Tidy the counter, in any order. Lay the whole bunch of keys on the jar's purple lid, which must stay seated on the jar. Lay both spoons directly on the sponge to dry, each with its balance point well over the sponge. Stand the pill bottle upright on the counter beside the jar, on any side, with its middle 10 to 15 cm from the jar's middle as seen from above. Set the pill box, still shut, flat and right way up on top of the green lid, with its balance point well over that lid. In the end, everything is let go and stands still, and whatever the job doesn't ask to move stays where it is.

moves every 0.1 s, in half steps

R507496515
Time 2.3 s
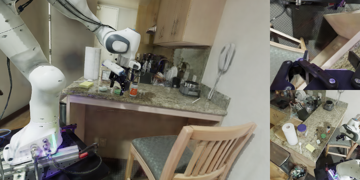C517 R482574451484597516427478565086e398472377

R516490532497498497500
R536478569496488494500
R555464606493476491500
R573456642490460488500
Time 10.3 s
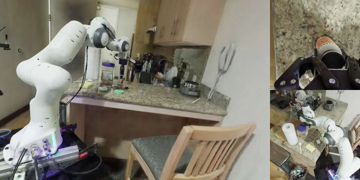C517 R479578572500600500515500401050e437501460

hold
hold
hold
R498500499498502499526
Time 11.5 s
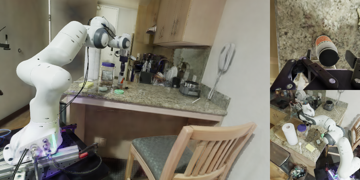C517 R480570572500600499514499401077e437501460

R510412450
R511444402500504500460
R509470360500506500460
R477504332499504502460
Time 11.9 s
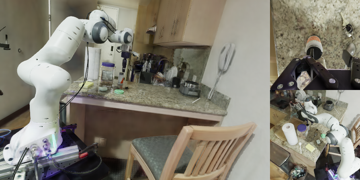C517 R483562565500600499511498401065e436495455

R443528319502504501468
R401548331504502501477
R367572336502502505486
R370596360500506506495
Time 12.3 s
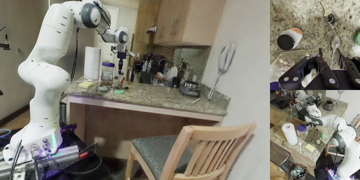C517 R474566545501600498509498400032e429479438

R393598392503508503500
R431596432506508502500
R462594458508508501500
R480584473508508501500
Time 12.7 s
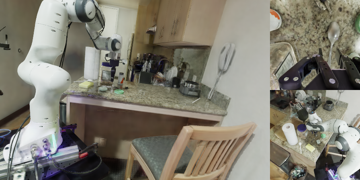C517 R464581535501600496507496400032e424475432

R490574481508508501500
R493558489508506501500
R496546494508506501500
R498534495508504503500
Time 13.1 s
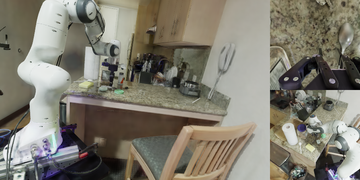C517 R463589534500600497505497400032e425476433

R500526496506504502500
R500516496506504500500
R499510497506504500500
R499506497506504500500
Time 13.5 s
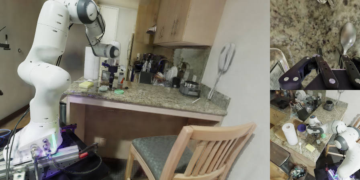C517 R463591534500600497505497400032e425477434

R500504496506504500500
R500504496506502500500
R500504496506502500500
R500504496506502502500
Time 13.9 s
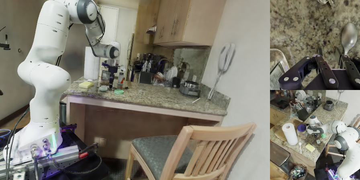C517 R464592534500600498504498400032e425476434

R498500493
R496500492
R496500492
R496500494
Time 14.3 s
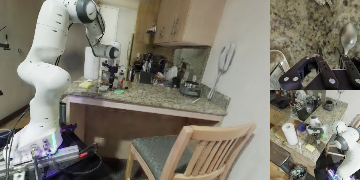C517 R464592534500600500503500400032e425476433

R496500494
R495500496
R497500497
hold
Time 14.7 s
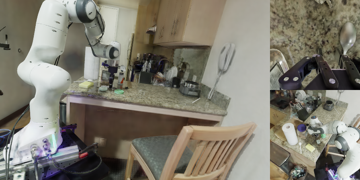C517 R463592534500600500503500400032e425476433

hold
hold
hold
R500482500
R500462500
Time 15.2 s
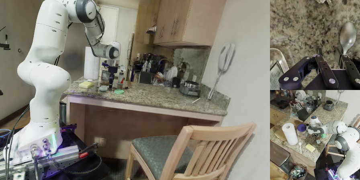C517 R463592534499600500504500400032e424476432

R498438489500500500495
R496416475498498499495
R494432453
R491458433
